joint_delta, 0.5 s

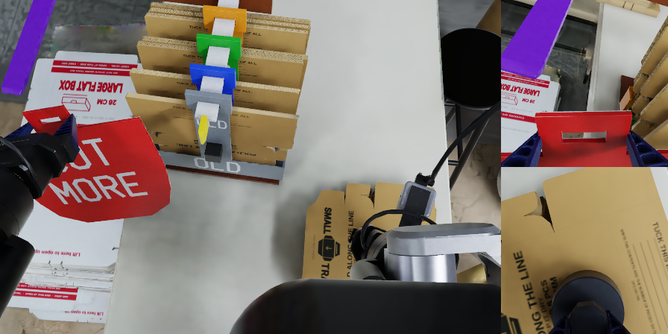R joints -57 -55 74 -137 -37 96 24, 289 -172 111, 40 -14 -91, -33 -94 -1, 27. L joints -61 107 -90 -139 -13 44 -40, 421 329 259, 87 -4 -48, 8 -97 22, 64. Camera 121 38 891, 36 1 -93, 3 -100 0

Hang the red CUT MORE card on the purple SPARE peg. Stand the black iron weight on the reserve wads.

R466492532504490478524473 L584502439590112547321477
